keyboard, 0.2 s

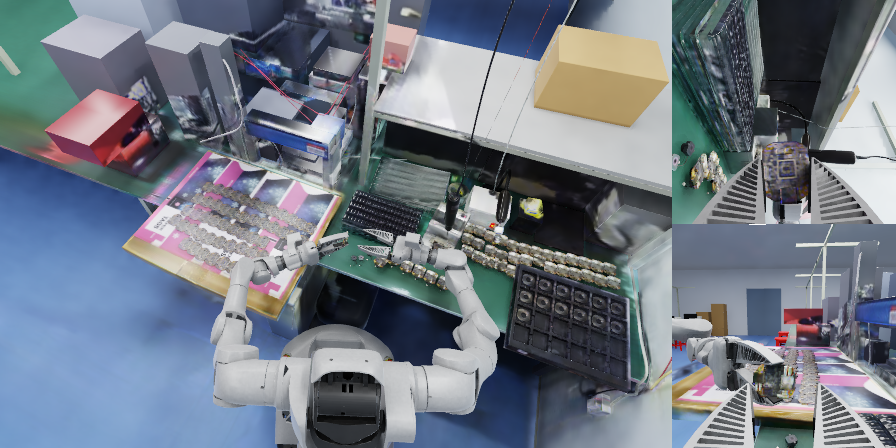R 128 1155 721, -95 6 31, 31 -1 95, 64. L 54 1167 727, 93 -3 38, -4 -100 1, 46. Camera 1332, 2 82 57, 100 -2 0

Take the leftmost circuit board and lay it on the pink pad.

R> d5 f5 w2 k1 e1 l7 x1 L> a28 f8 w9 i4 j10 x12
